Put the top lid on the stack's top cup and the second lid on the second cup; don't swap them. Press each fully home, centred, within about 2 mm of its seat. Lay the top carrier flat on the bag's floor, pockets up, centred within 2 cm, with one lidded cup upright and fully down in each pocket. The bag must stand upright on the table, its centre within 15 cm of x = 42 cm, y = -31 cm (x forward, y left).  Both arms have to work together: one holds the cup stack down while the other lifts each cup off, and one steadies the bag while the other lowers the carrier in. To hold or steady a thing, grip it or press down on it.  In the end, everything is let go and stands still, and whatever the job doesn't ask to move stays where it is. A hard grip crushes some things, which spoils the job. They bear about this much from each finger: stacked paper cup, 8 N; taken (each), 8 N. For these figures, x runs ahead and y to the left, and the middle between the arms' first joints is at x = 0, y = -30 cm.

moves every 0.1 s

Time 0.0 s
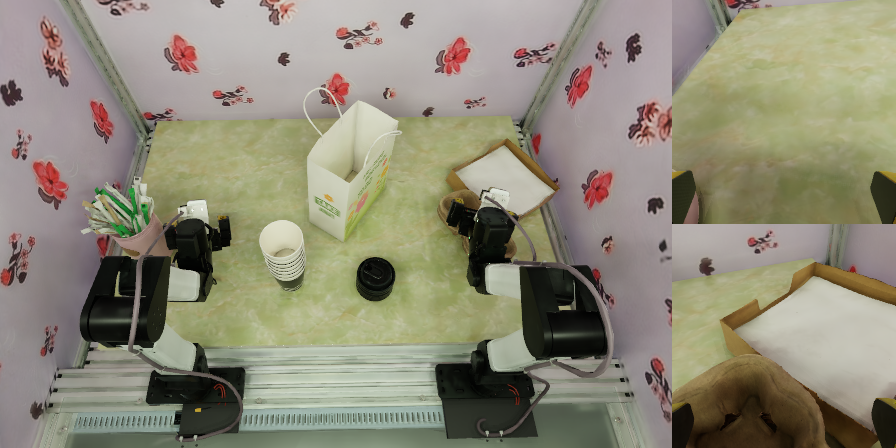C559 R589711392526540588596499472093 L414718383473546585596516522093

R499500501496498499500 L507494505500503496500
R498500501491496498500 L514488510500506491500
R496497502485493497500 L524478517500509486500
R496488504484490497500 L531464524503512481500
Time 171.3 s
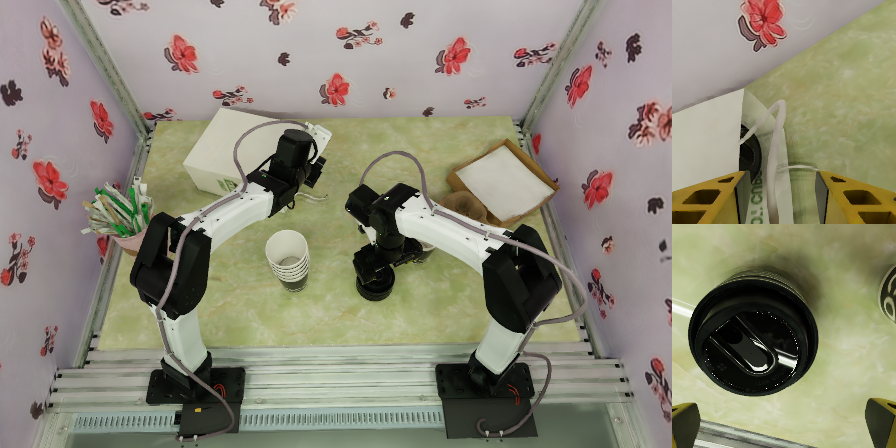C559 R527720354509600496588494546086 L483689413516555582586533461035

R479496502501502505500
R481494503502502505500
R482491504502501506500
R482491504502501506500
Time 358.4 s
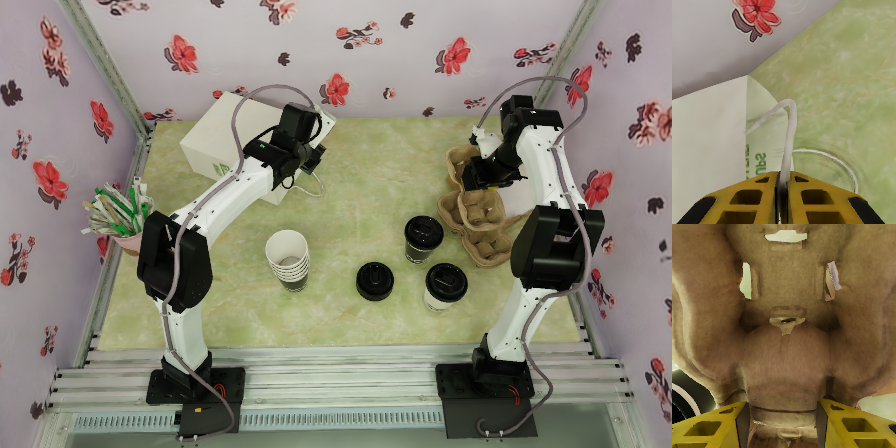C559 R581701398487598514597510522033 L484681414512567573580537453003

R479451533525513516500 L504448484505501509497
R477451531524512516500 L504446483506501509497
R476452529523512517500 L503445483506501509497
R475452527523511517500 L503446482506501509497
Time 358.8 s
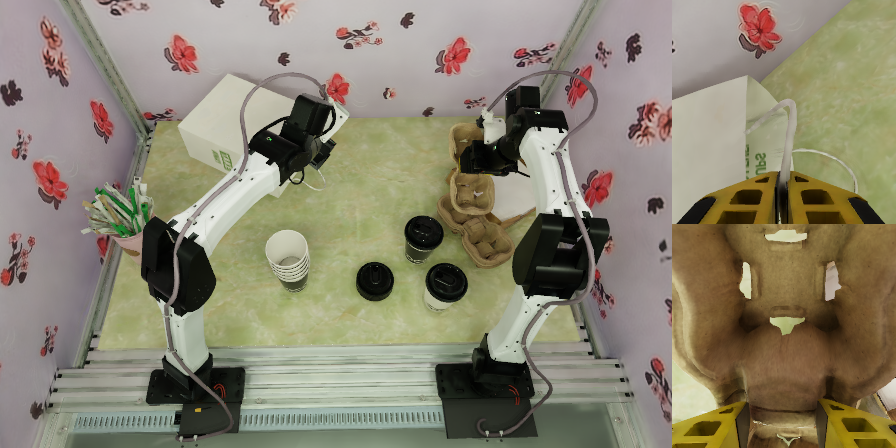C559 R578692406479592534598519507033 L490669409510565576575545452003

R474451526523511517500 L503447482506501510497
R474448526523511518500 L502451482505501510497
R474446526524511518500 L502455483505501511497
R474445525524511519500 L501465485503500511497
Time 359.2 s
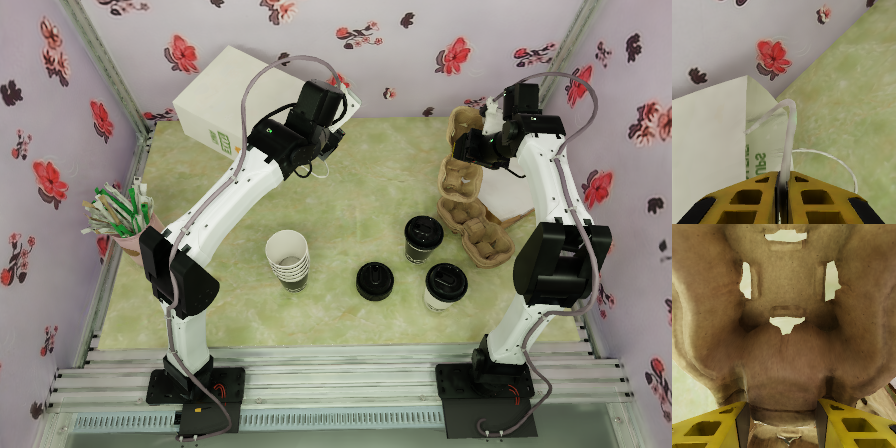C559 R574686411474584548595531496033 L494653404509559580572552454003

R474444523524510519500 L501476488501500511497
R473442522524510519500 L497490492499499510497
R473441520525510519500 L494497496499499508497
R473441518525510520500 L491499498499499506497
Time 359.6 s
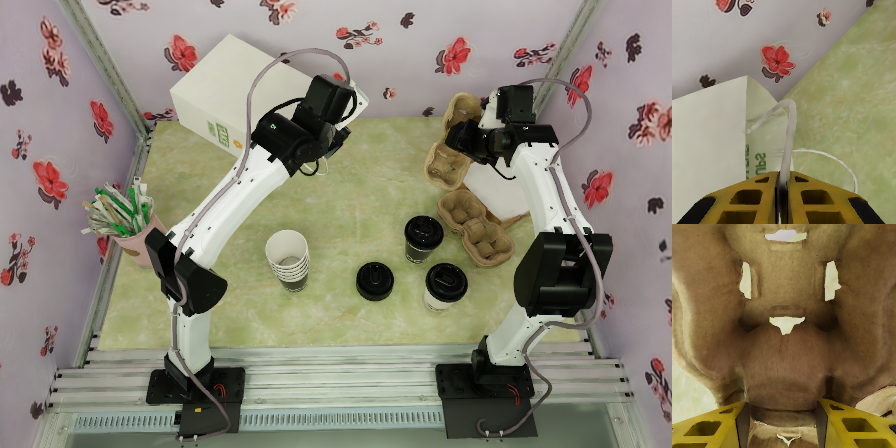C559 R569681415470574561588546488033 L496650402506560580569555453003

R474441517525510520500 L493497499500499505497
R475441516525510520500 L494496500500499504497
R476441515525511520500 L494495500501499504497
R477442513525511520500 L495495500
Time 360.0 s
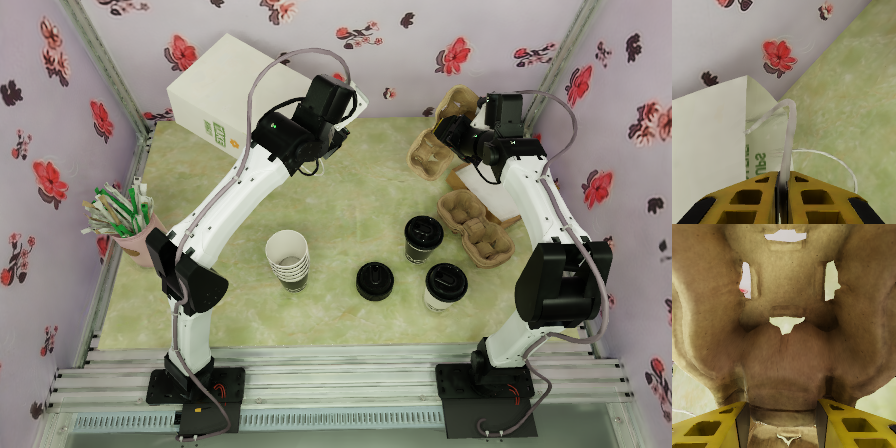C559 R563678417466563570579560484033 L495650402505560580568557453003

R478442512526512520500 L497495500
R479443510526512521500 L498496500
R479444509526512521500 L499496500
R480444507526512522500
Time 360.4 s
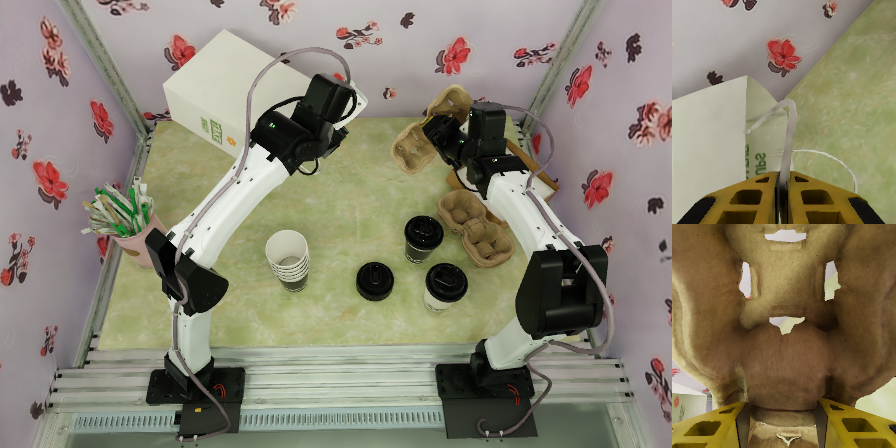C559 R556677418466549580563575481033 L494649401503560580567559454003

R480444505526512522500
R481445502526512523500
R482445500526511523500
R484446498526511523500
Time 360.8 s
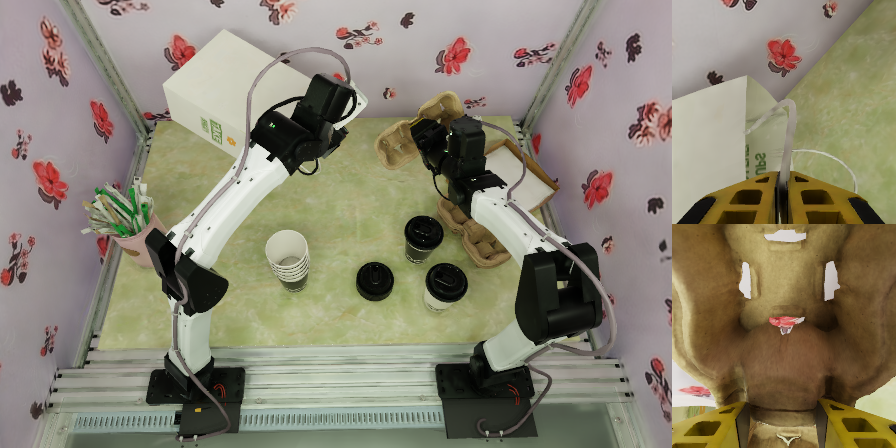C559 R549679418467537587548586482033 L494649401503560580567559454003

R486445496525510522500
R489445496524509520500
R493445496523507517500
R495447495522506515500
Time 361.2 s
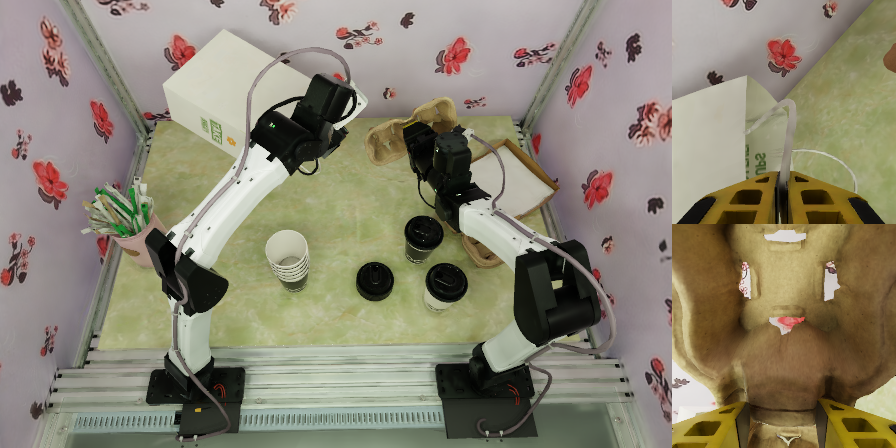C559 R545678417470525592534593486033 L494649401503560580567559454003

R495451494520505514500
R494455493518505513500
R493457493518504513500
R496458494516504511500
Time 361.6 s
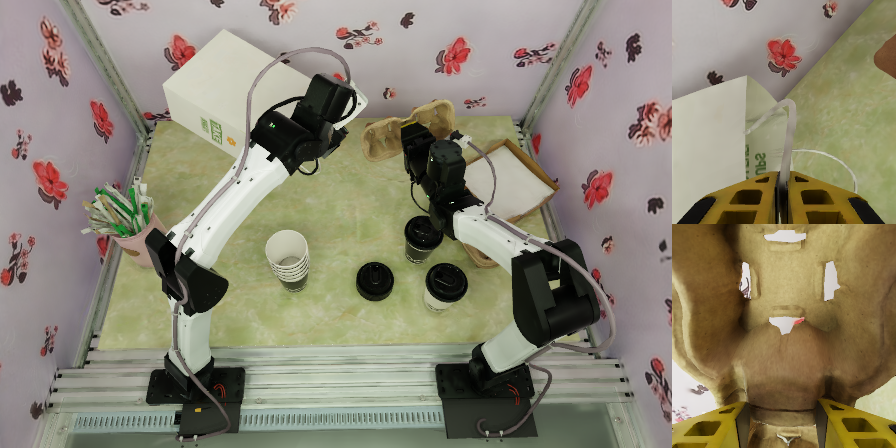C559 R543677415472517595526596490033 L494649401503560580567559454003

R498460495515503509500
R500461497514502507500
R500463497513501505500
R499466496512500504500
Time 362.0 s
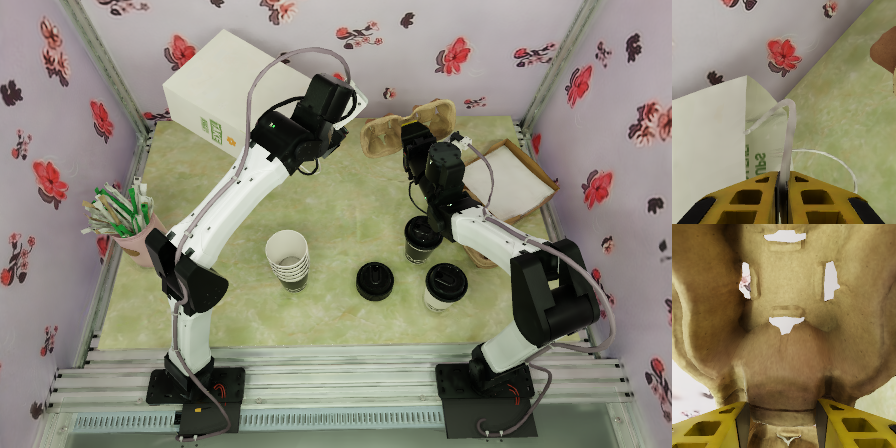C559 R543675415474513596522597493033 L494649401503560580567559454003

R499467496511500504500
R499469496510500503500
R499473496509500503500
R500478497507500502500
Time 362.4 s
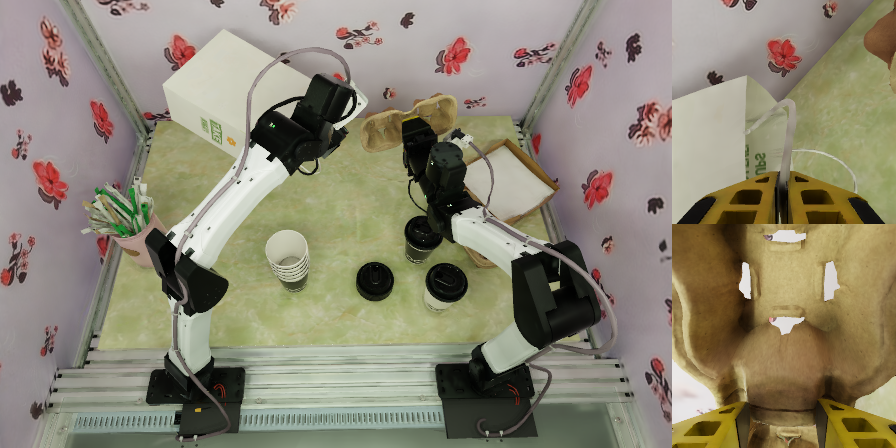C559 R542670415474506596520598499033 L494649401503560580567559454003

R500485498505500501500
R500494499
hold
hold
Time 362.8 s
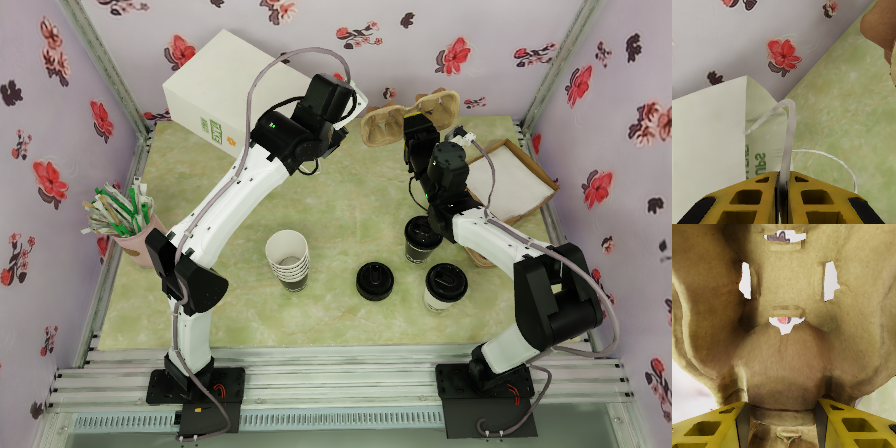C559 R543667415474502596519598503033 L494649401503560580567559454003

hold
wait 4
R494504496501502506500
R488508491503503512500
R483512487505504518500
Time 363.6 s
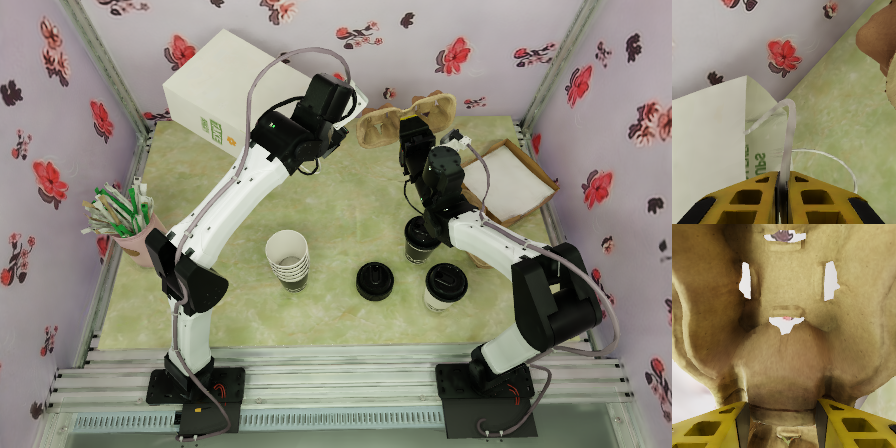C559 R539667412474499597515599505033 L494649402503559580567559454003

R485515487505505522500
R487519490504507523500
R487524491503508523500
R482530494500505517500
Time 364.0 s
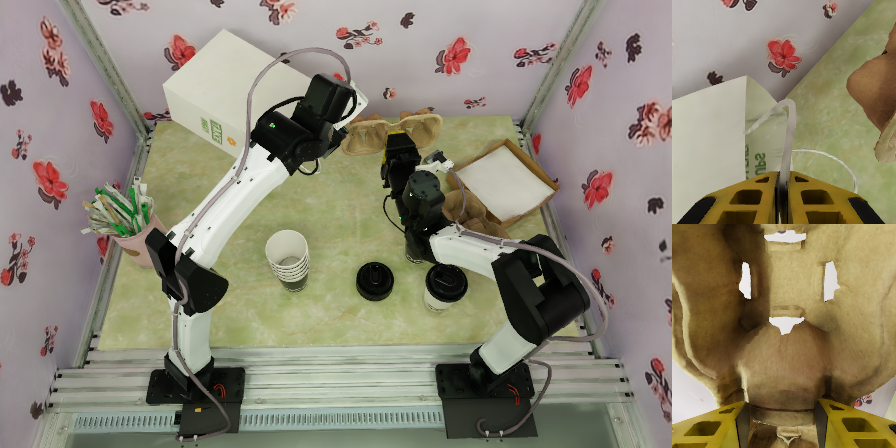C559 R531673407478491597498600509033 L494649402503560580567559454003

R480531497498503512500
R481529499496502508500
R485526501496501506500
R485523502496500504500
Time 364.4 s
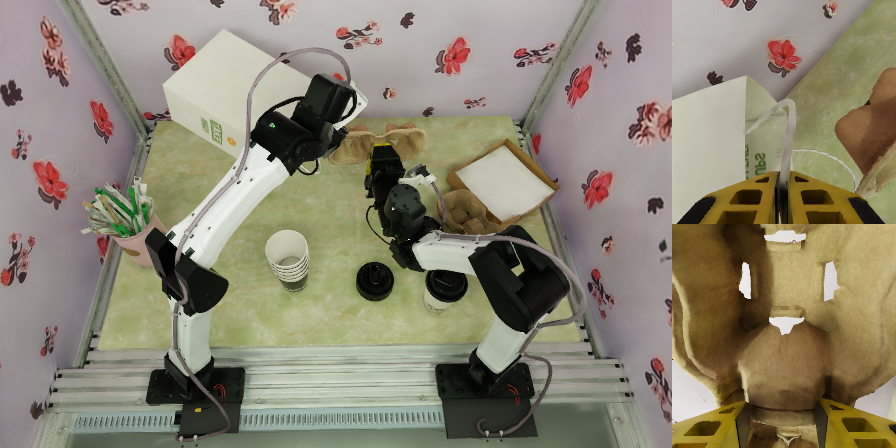C559 R525679405479491597491599507033 L494649402503560580567559454003

R486519504497499503500
R486517505497499502500
R486513506498499502500
R487510507498499502500
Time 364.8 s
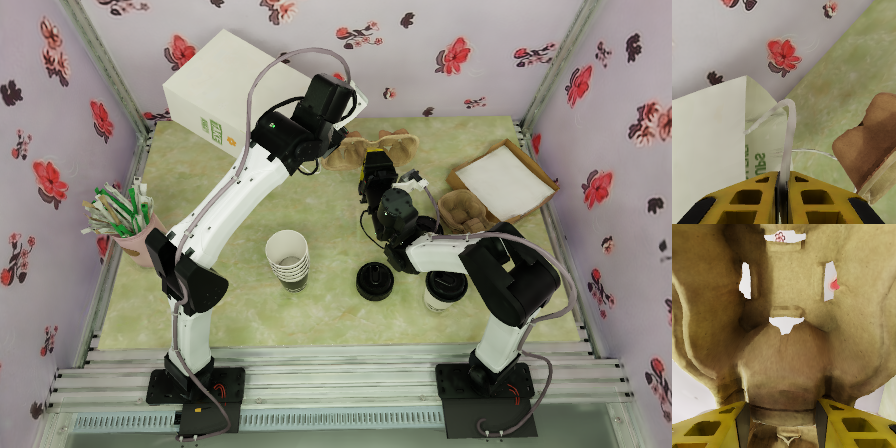C559 R521683405478493597492600505033 L494649402503560580567559454003

R487507507499498502500
R487507507499498502500
R487509507499498502500
R487510507498498502500
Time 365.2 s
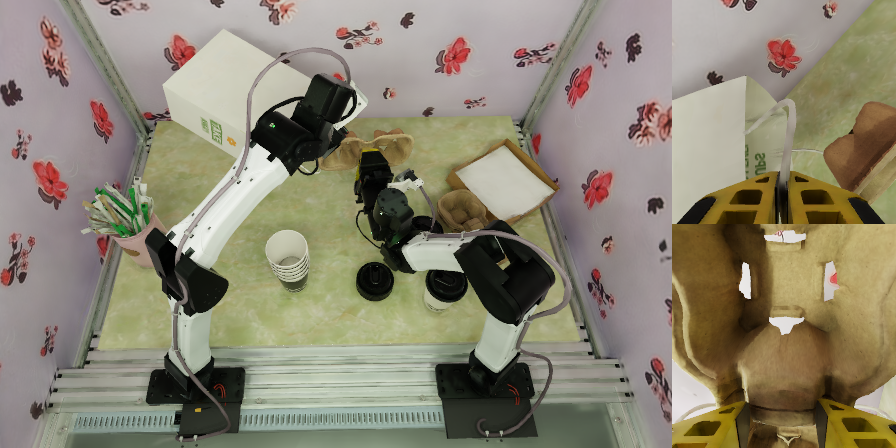C559 R519683405477493597491599505033 L494649402503560580567559454003

R490508506
R493507506
R494507506
R495507506
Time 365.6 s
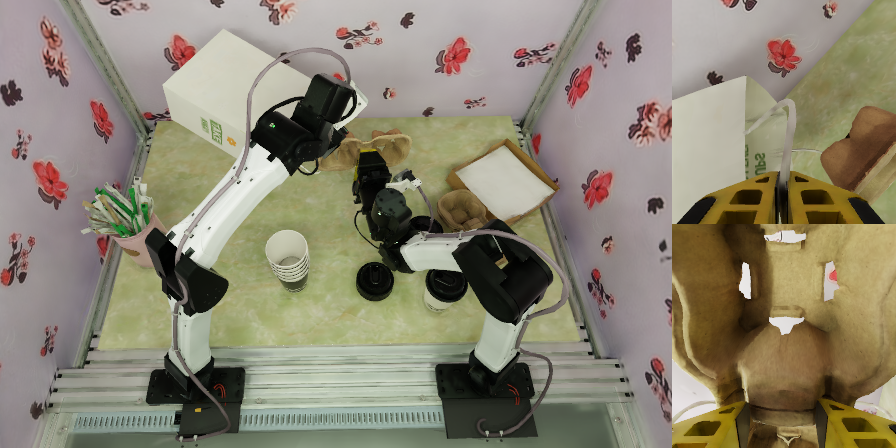C559 R518683405476493597491599505033 L494649402503560580567559454003

R495507506
R496507505
R497506503
R498504502
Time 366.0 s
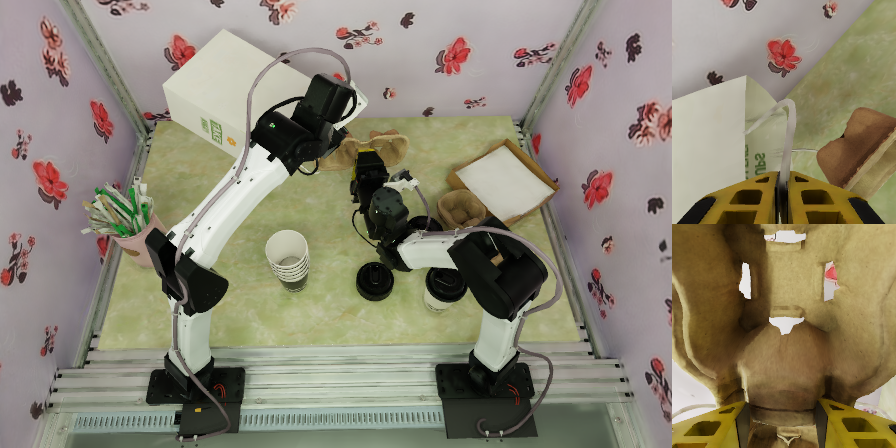C559 R517685406476494597489599504033 L494649402503560580567559454003

hold
hold
hold
hold
R499505504498504498500
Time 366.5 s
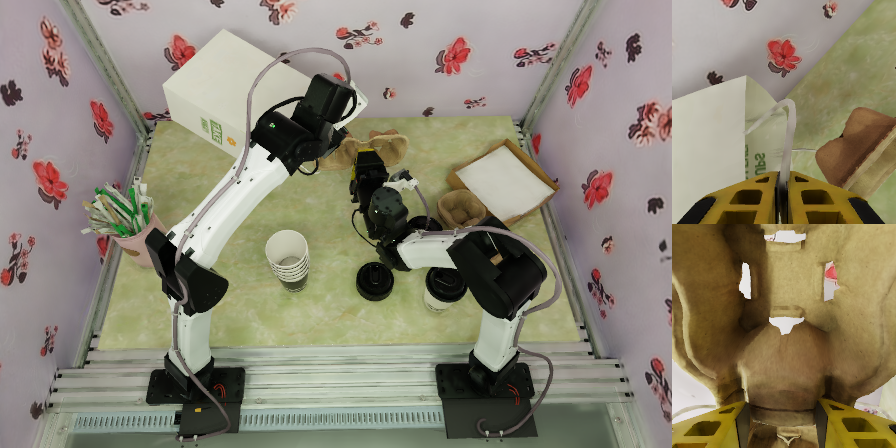C559 R517685407476493597489599504033 L494649402503560580567559454003

R498509508496507497500
R490509511496508497500
R484509512495507496500
R479507513496505496500
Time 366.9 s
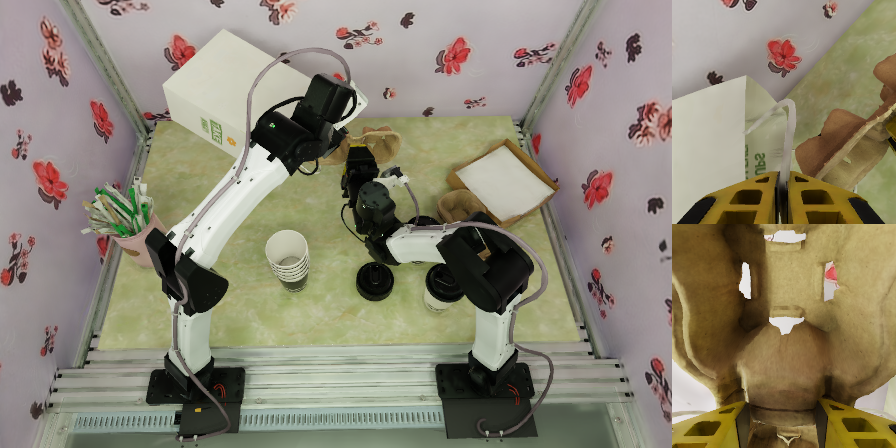C559 R512685410480494598489599504033 L494649402503560580567559454003

R478506513496504496500
R478506513496504496500
R478508513496503495500
R478508512496503495500
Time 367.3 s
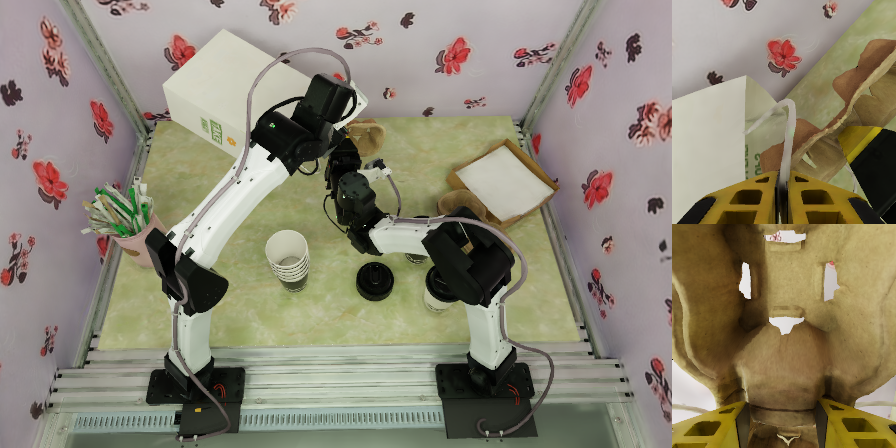C559 R503683414482494598488599504033 L494649402503560580567559454003

R479509513496503495500
R479508513496503494500
R479508512496503494500
R487509508496502494500
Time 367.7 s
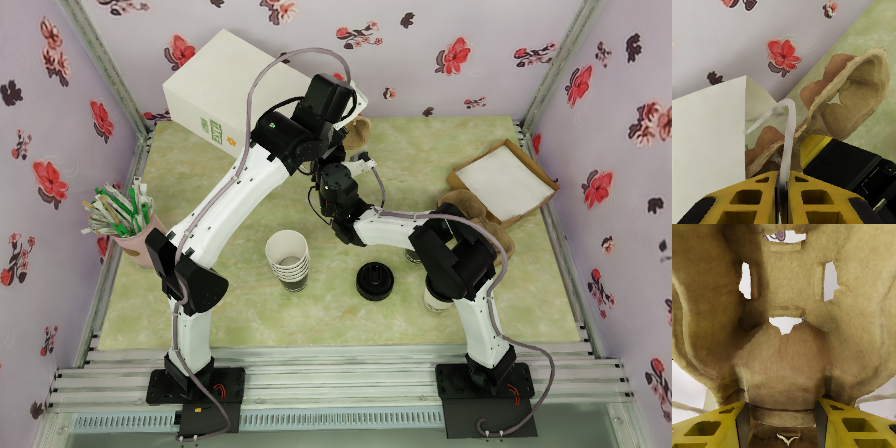C559 R495682419482494598488599504033 L494649402503560580567559454003

R489508506496502495500
R490508506497502495500
R488506507498502496500
R489507505498502496500
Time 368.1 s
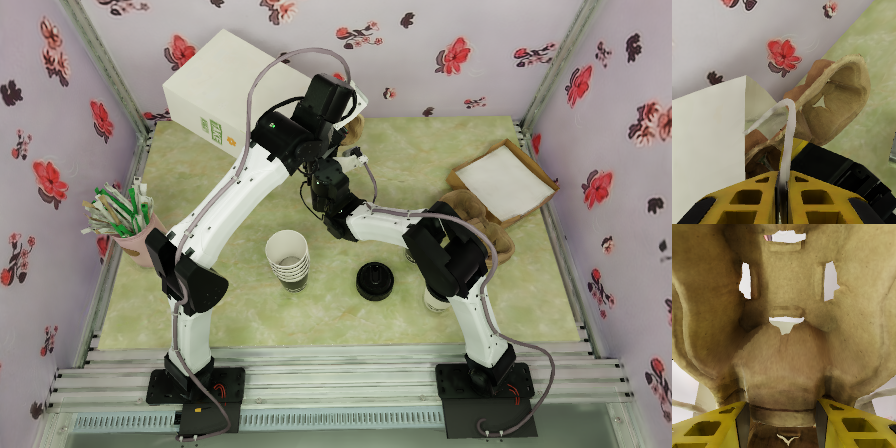C559 R491681421483494598487599504033 L494649402503560580567559454003

R488504505498501497500
R487500506500501498500
R491502505
R495506502498501496500
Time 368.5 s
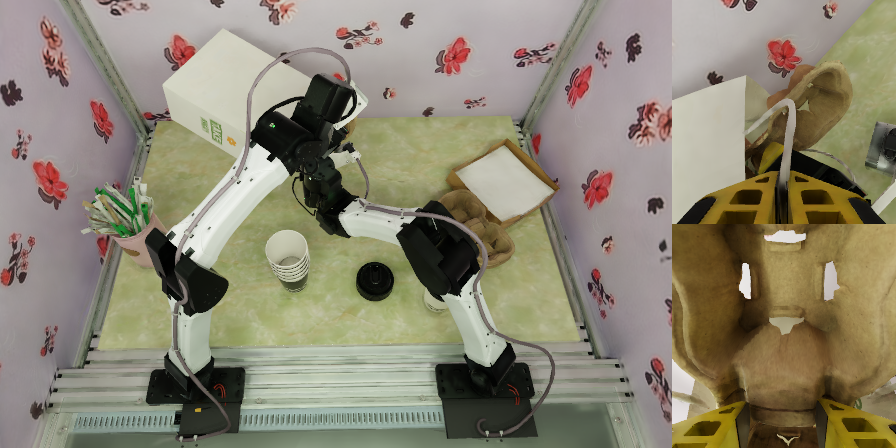C559 R488679422482492598486599506033 L494649402503559580567559454003

R499509500498501495500
R500508500498501496500
R500508500498501496500
R500508500498501496500
R500508500498501496500
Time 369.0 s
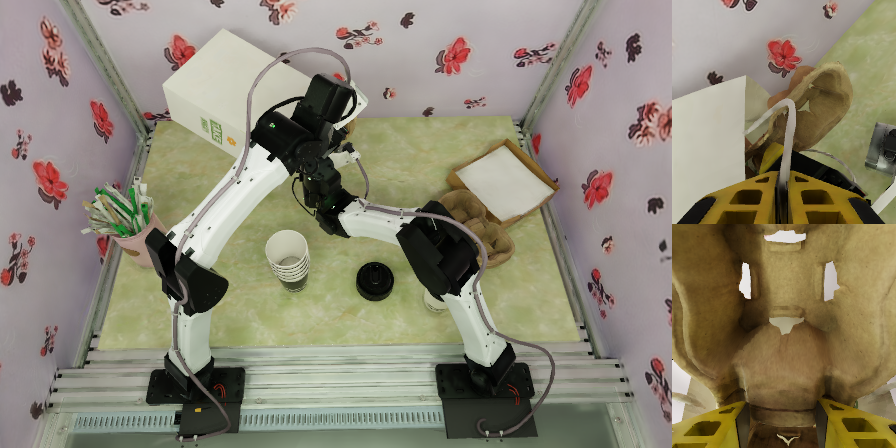C559 R487679422483493598487599505033 L494649402503559580567559454003

R500507500498501496500
R500506500499501497500
R500504500
R500503500
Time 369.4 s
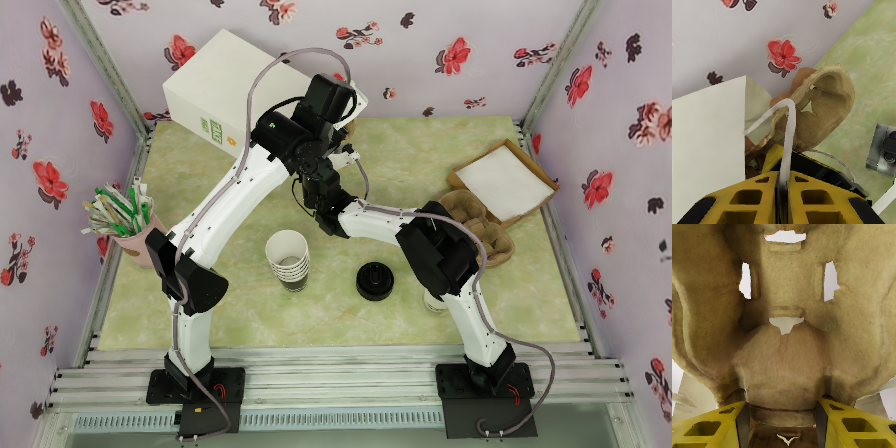C559 R488680422483494598489599504033 L494649402503560580567559454003

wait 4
R499499503501500500500
R499497505503500500500
R497499509503501500500
R496500511
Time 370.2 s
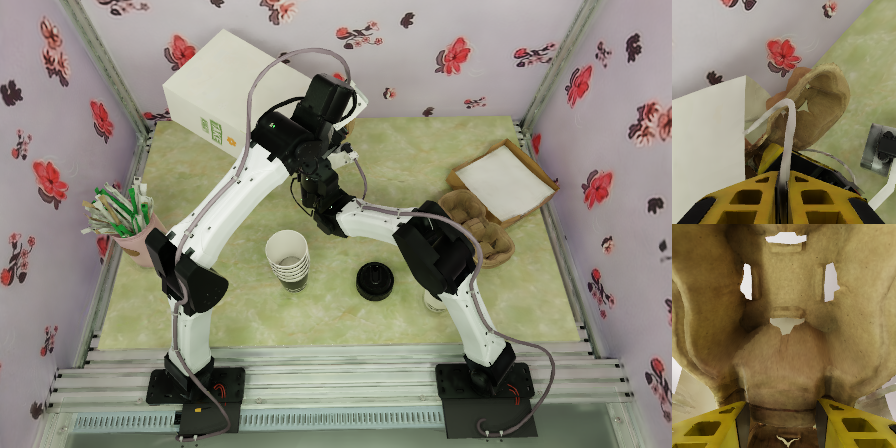C559 R486680424484492598489599506033 L494650402503560580567559454003

R494501511
R493501510500500499500
R491500509
R490500509
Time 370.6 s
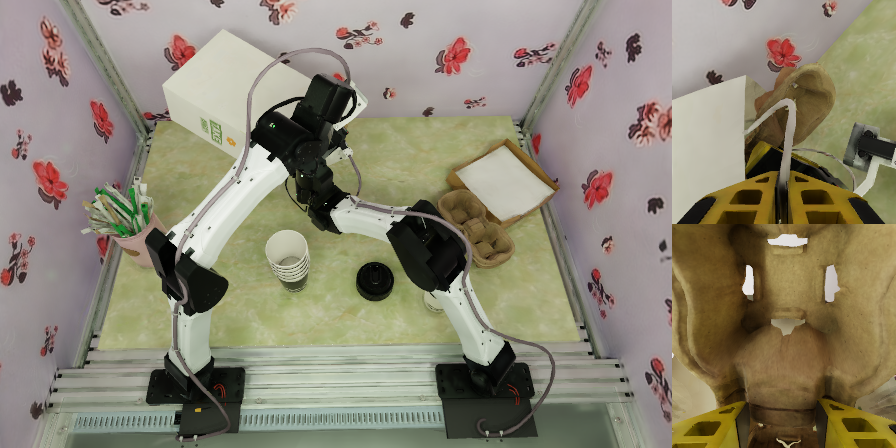C559 R484679426485490598489599508033 L494650402503560580567559454003

R489500508
R489501506
R486502504499499499500
R484502501
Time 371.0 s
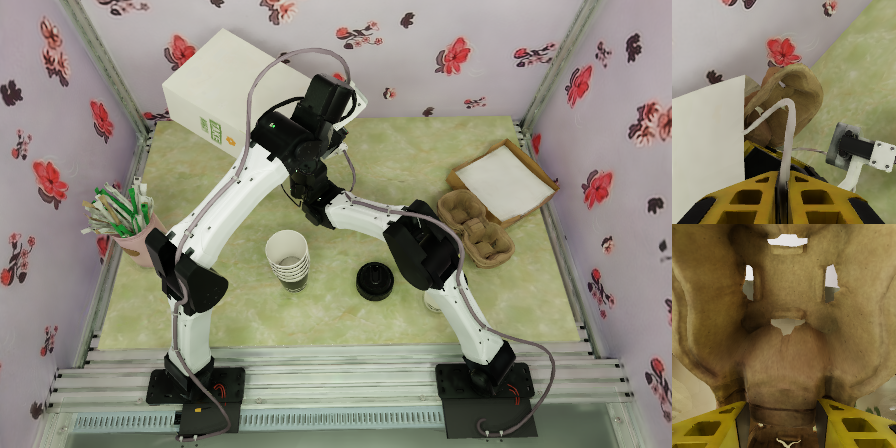C559 R481677428485489598488599509033 L494650402503560580566559454003

R481501498500496499500
R479501496500493499500 L502498500
R479500495501491500500 L503499499
R478499494502488500500 L503498499
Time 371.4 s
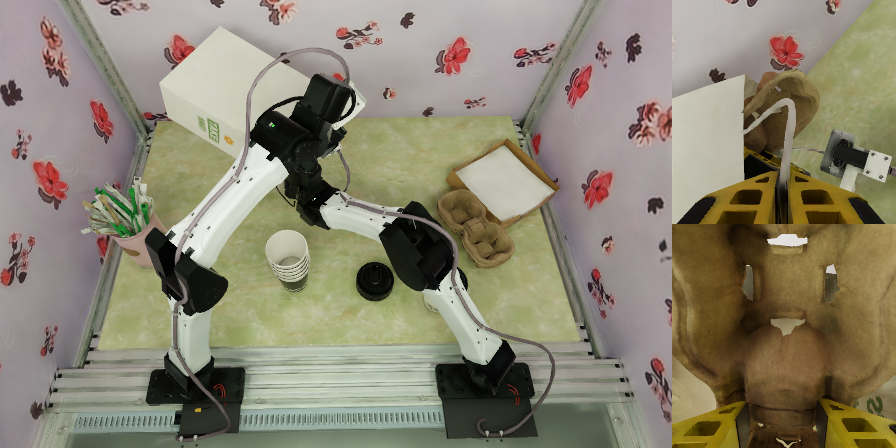C559 R478677428485489598488599510033 L493650402501560580566560455003

R478498493502486500500 L503499499
R476498492503483501500 L503499499
R478498491503483501500 L503499499
R483498491504483502500
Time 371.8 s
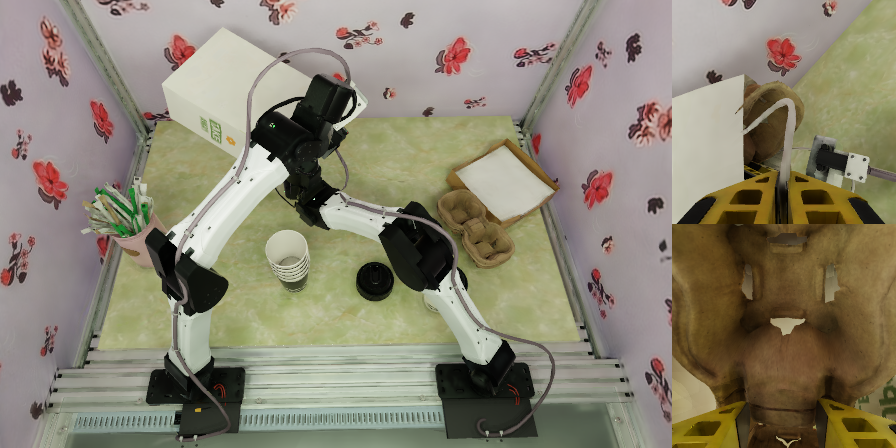C559 R474676427476487596488599510033 L494650402503560580566559454003

R488500491504484502500
R490501492503484502500
R491502492502483500500 L500498501
R492503492501483499500 L501497501
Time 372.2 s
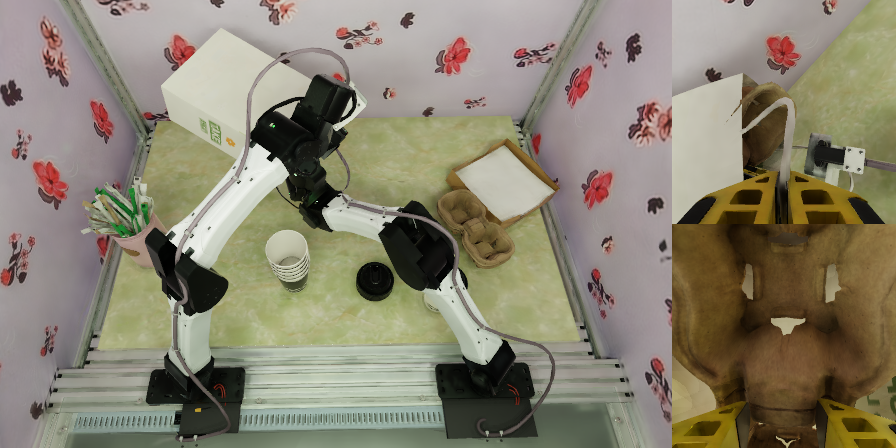C559 R472676426468482593484598513033 L494650401502560580567558454003

R493504491501482498500 L501497501
R495504492500483498500 L501497501
R497504492500483498500 L501497501
R498504492500483498500 L500497502
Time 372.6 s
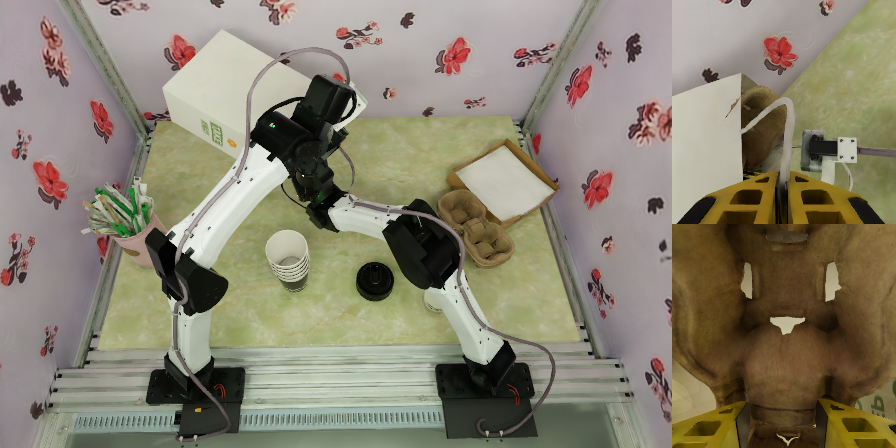C559 R471676425457481588484598514033 L494650401503561579567557453003

R499505491500484498500 L499496502
R500504492499484498500 L499496502
R503504494499485499500 L499497502
R507499496499486500500 L498499500
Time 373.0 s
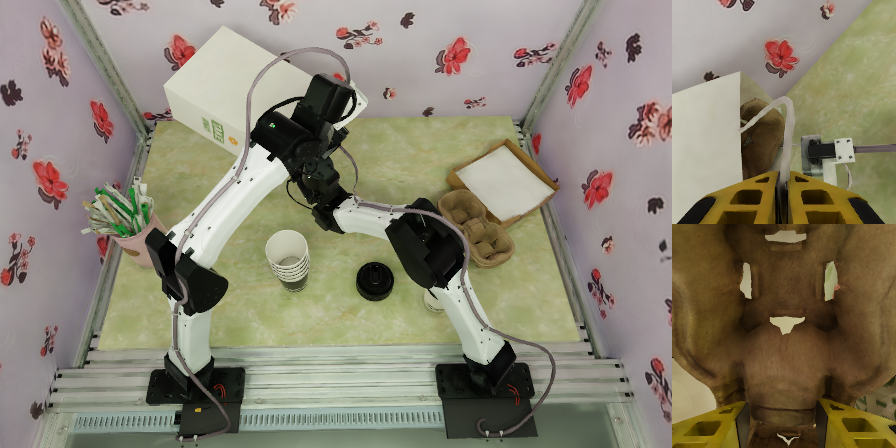C559 R469677423446481582485598514033 L495650402504560580567558453003

R508500496499486500500 L498499500
R509501496499487500500 L498499500
R510502497499487500500 L498500500
R511503498498488499500 L497500500
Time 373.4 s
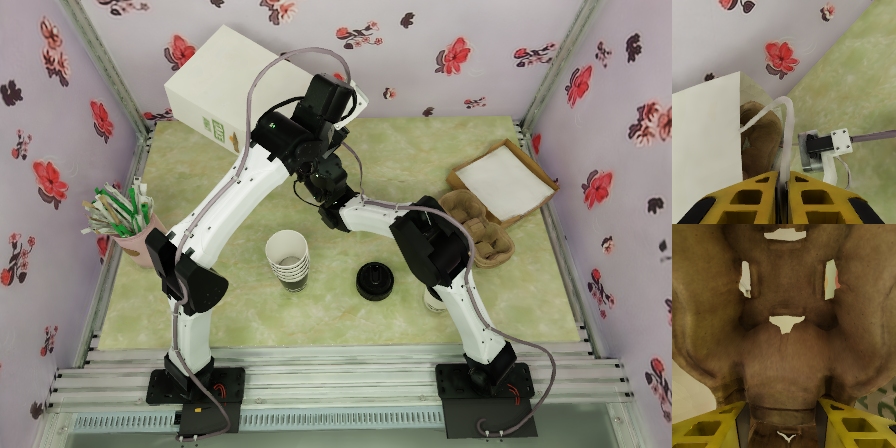C559 R469677423438479576484598514033 L495649402504560580567558454003

R510503498498487499500 L497500500
R509504498498487499500 L497500500
R508505498498486499500 L497501499
R508506498497486498500 L498501499
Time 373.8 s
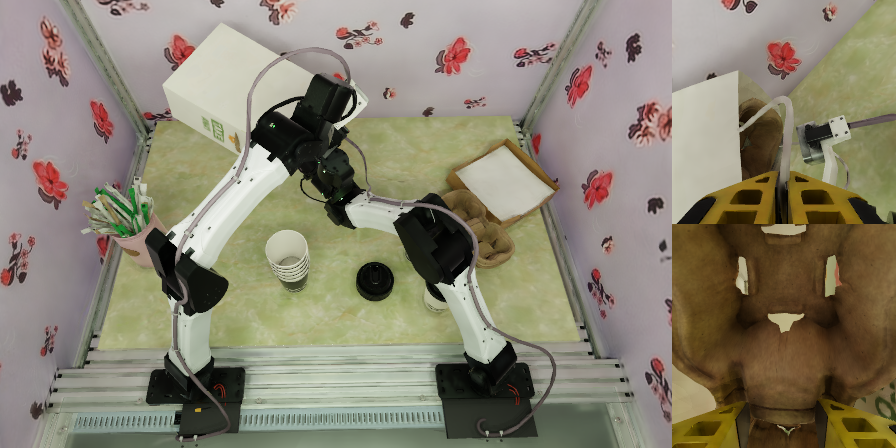C559 R469676423432478570483598514033 L495649402504559581567558454003

R507508497497486497500 L498501499
R506510498496486496500 L499501499
R505511497496486496500
R504511497495487496500
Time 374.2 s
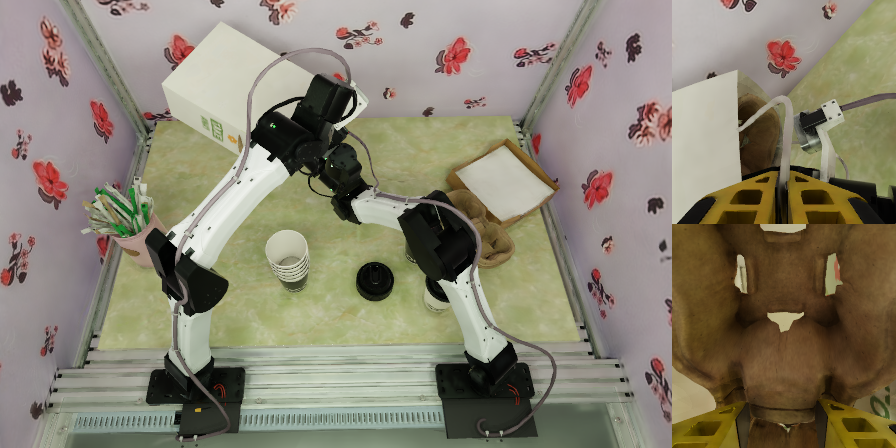C559 R469676423425478562484598514033 L495649401503560580567559454003

R504511498495490496500
R503510498494492497500
R503510498494494497500
R503510499494495497500 L499500502
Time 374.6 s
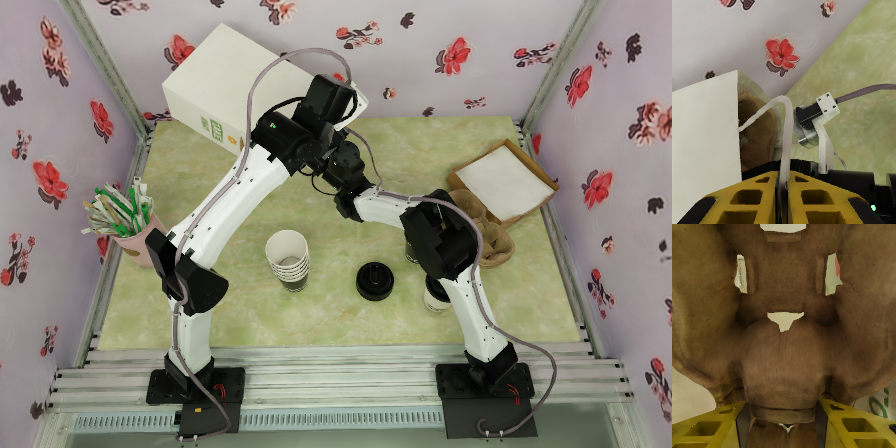C559 R469677423422479559484598514033 L495650401503560580566559453003

R503509499494496497500 L499500502
R503509499494496498500 L499499502
R503508499495498498500 L500499502
R502507500495499499500 L501498502
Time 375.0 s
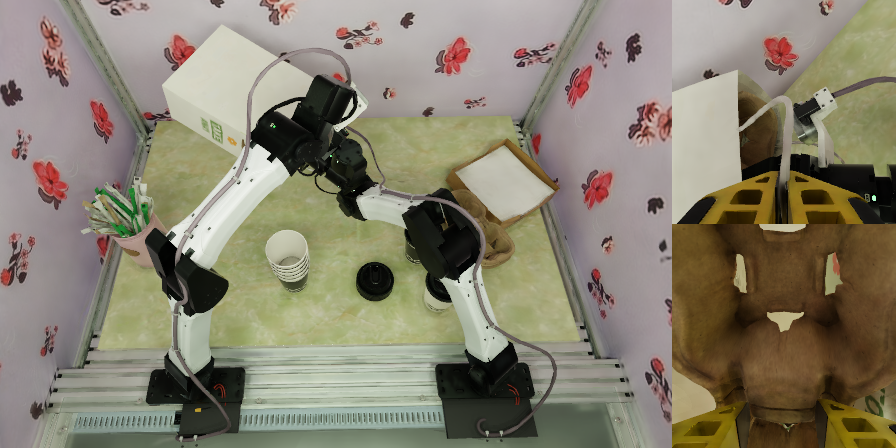C559 R470677423419482556486598512033 L495650401503561579566558453003

R502506501496500499500 L501498502
R501505501497500500500 L501498502
R501505501 L501498502
R500504501 L501498502
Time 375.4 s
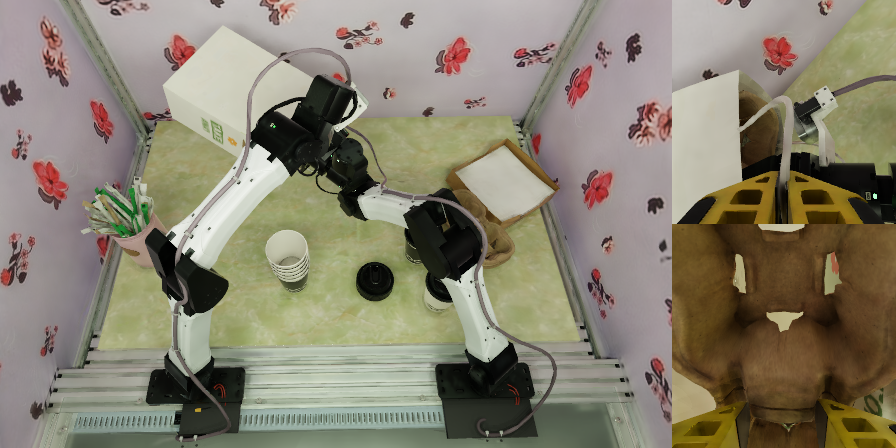C559 R470678422419483556486598510033 L495650401503561579566558453003

R500504501 L500498502
R500503501 L500498503
R500503501 L501498502
R500503501 L501498502
R500503501 L501498502
R500503501 L501498502
R500503501 L501498502
R500503501 L501498502
R500503501 L500498502
R500503501 L500498502
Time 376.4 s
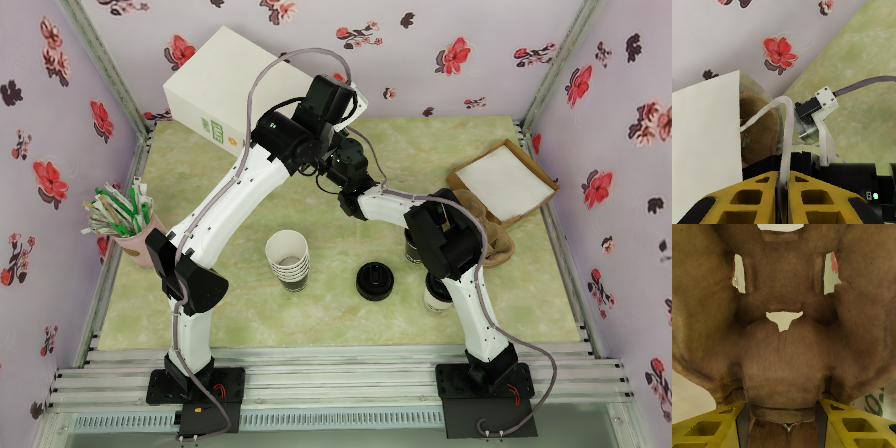C559 R470678423419483556485598509033 L495650401503561579566558453003

R499503500499498499500 L500498502
R498503500499495498500 L501498501
R497503500499493497500 L500498501
R496502500500490496500
